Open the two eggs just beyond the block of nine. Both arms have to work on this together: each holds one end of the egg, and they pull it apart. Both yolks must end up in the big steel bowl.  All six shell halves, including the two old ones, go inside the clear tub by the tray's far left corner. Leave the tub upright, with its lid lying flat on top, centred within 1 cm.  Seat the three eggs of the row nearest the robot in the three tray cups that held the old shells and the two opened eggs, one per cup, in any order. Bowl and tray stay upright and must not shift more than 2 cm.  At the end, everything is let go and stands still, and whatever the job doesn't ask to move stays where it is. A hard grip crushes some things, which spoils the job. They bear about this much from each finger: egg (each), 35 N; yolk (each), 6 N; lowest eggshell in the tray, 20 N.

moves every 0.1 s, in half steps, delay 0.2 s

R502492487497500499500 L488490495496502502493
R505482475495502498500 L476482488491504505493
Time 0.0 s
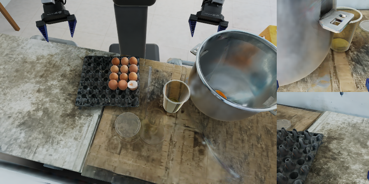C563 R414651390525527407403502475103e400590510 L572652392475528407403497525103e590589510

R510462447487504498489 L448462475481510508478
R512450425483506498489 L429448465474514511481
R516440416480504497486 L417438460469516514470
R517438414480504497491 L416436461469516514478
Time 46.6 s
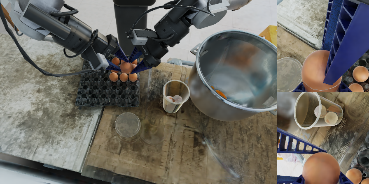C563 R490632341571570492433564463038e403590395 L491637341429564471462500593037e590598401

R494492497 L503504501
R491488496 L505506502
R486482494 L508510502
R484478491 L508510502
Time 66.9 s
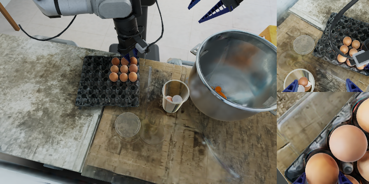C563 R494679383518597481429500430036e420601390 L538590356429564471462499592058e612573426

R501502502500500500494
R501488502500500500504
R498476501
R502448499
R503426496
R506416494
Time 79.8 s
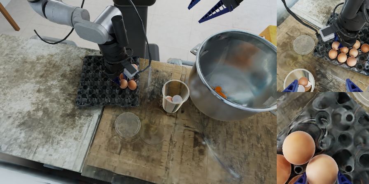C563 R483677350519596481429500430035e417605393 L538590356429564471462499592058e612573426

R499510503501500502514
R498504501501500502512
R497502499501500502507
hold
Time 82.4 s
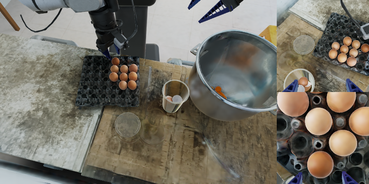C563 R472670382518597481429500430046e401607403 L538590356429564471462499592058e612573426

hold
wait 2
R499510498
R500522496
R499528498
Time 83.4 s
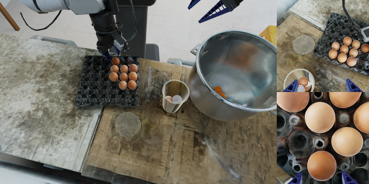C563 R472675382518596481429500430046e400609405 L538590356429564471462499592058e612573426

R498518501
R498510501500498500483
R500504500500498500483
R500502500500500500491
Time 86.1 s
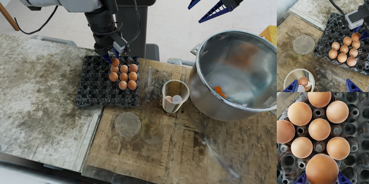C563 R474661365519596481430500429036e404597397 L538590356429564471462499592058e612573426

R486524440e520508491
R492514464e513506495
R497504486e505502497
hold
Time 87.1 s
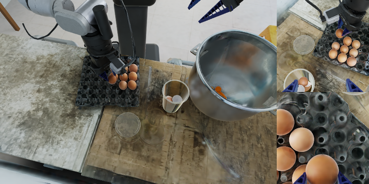C563 R472667349519596481429500430036e408600395 L538590356429564471462499592058e612573426

R498530501
R499528503
R499528503
R498530501
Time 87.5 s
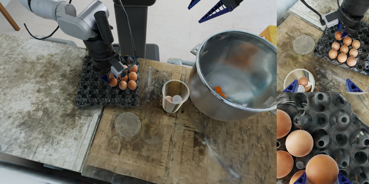C563 R472672349519596481429500430036e409602396 L538590356429564471462499592058e612573426

R496530502
R496518502
R499512503
R500512500
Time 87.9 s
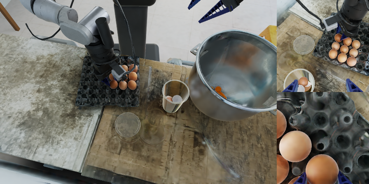C563 R472677349519596481429500430036e409604396 L538590356429564471462499592058e612573426

R499510503501500502514
R498506501501500502512
R498502501500500500507
hold
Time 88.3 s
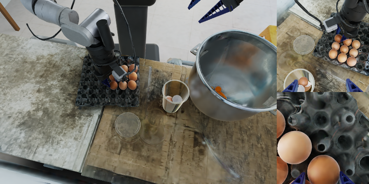C563 R472679349519597482429500430043e409605396 L538590356429564471462499592058e612573426

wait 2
R498482501
R498462501
R501448497
R503448496
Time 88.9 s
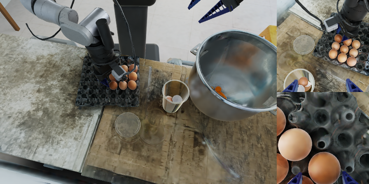C563 R472677350518597482429500430047e409604396 L538590356429564471462499592058e612573426

R501470497
R502490499
hold
hold
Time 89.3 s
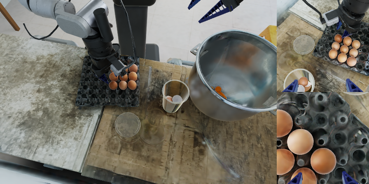C563 R472669349519596481429500430047e409601395 L538590356429564471462499592058e612573426

R502502492499502498500e504502498
R514510467494508494500e512508496
R524522435490518490500e524516494
R527532411488526486500e535522493
R523540395484530483500e542526493
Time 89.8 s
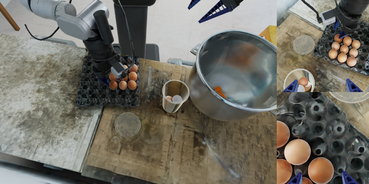C563 R474670344521595477426500433047e410602395 L538590356429564471462499592058e612573426

R513546389483530484500e545528494
R504552393482530487500e548526497
R493552402482528492500e549526499
R484552420486524494500e547524500
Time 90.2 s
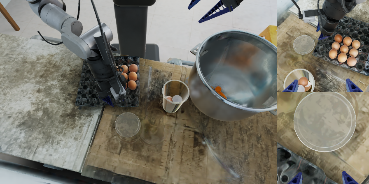C563 R480678322526588460414502449047e419607394 L538590356429564471462499592058e612573426

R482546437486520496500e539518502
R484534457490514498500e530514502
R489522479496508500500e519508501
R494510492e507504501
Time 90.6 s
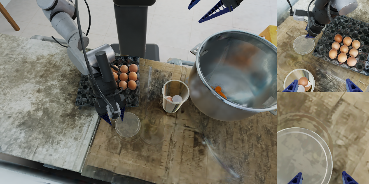C563 R477688305522581446407500463047e428611393 L538590356429564471462499592058e612573426

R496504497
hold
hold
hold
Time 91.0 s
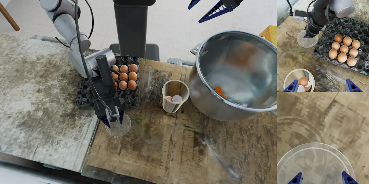C563 R477689304521581445406500465047e429612394 L538590356429564471462499592058e612573426

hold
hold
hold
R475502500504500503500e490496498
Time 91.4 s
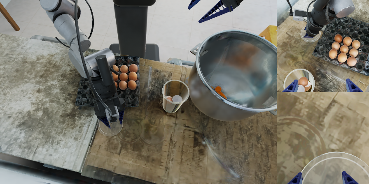C563 R476689304521581445406500465047e429612393 L538590356429564471462499592058e612573426

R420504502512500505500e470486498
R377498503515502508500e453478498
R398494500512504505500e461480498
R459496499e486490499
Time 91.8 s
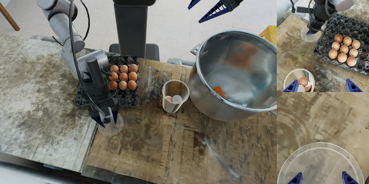C563 R466690305519584450407500464047e426611393 L538590356429564471462499592058e612573426

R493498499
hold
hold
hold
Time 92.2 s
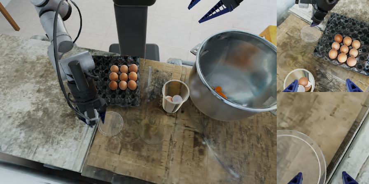C563 R457689305518586453406500465047e422609393 L538590356429564471462499592058e612573426

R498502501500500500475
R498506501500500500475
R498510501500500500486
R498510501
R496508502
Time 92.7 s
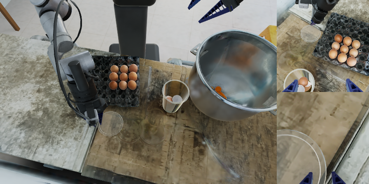C563 R457690305518586453406500465023e422609393 L538590356429564471462499592058e612573426

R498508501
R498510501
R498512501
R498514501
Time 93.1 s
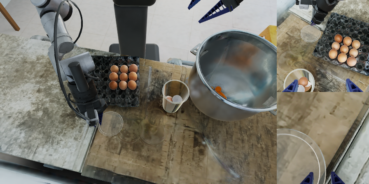C563 R457691305518586453406500465022e423609393 L538590356429564471462499592058e612573426

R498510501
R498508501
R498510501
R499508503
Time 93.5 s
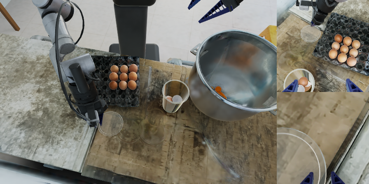C563 R457693305518586453406500465022e424610394 L538590356429564471462499592058e612573426

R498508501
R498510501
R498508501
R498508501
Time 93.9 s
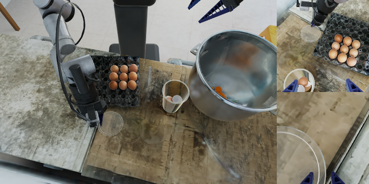C563 R457694305518586453406500465022e424610394 L538590356429564471462499592058e612573426

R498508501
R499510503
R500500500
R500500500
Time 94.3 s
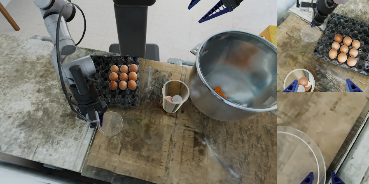C563 R457695304518586452406500465022e425611394 L538590356429564471462499592058e612573426

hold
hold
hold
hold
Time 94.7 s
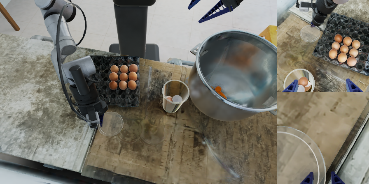C563 R457695304518586453406500465022e426611393 L538590356429564471462499592058e612573426

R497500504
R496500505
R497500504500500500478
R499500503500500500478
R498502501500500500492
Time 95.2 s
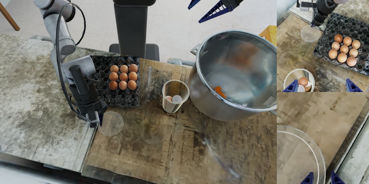C563 R457695305518586453406500465015e425611394 L538590356429564471462499592058e612573426

R498502501498500501494
R498500501498500501494
R500500500500500500494
R500502500
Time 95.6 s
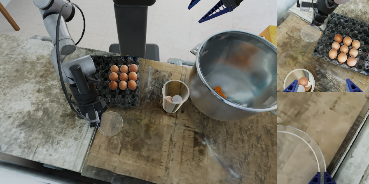C563 R457695305518586452406500465006e424611394 L538590356429564471462499592058e612573426

hold
R500496500
R500490500
R501466497
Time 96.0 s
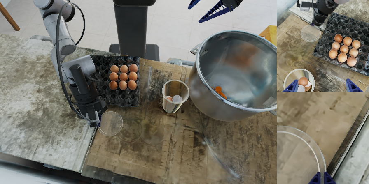C563 R457695305518586453406500465006e424611394 L538590356429564471462499592058e612573426

R502444495
R516422496
R530414505
R557420513
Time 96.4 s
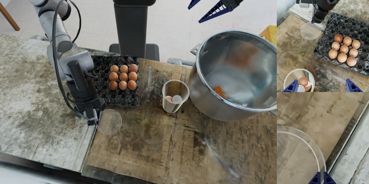C563 R456688305517587453406500466006e421608393 L538590356429564471462499592058e612573426

R574430519
R586436524
R587438526
R588440525
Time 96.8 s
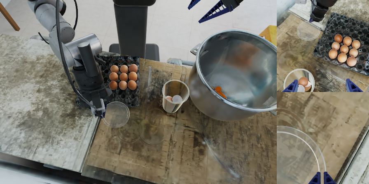C563 R469671309517587453406500467006e420603391 L538590356429564471462499592058e612573426

R587440526
R582442526
R579444524
R559458516
